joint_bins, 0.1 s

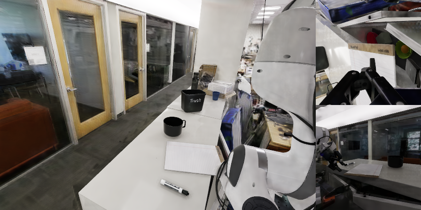R joints 14 21 26 -155 -67 114 88, 275 32 41, 22 -80 -57, -14 55 -82, 53. Camera 275 600 565, 49 -77 -40, -84 -55 3

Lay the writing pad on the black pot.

128 128 128 128 128 128 128 150
